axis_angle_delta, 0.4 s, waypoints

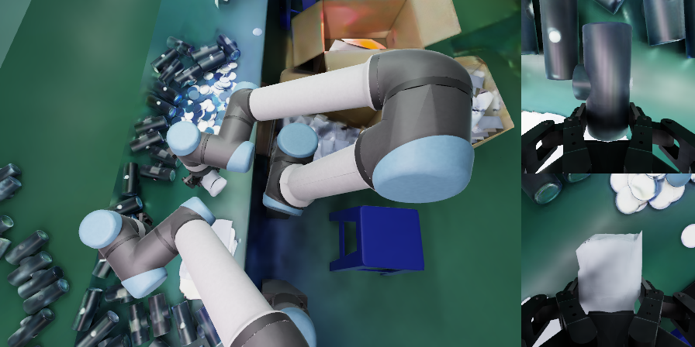R 273 -163 97, -1 0 -100, -68 -74 1, 61. L 409 47 97, 0 0 -100, 26 -97 0, 44. Camera 84 91 928, 2 -31 -95, -100 -7 0

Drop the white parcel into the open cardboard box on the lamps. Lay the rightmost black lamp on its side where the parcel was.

right position: 4.0 -14.9 0.9; rotation: 0.00 -0.02 -1.00 25.6; gripper: 2.1
left gripper: 0.5
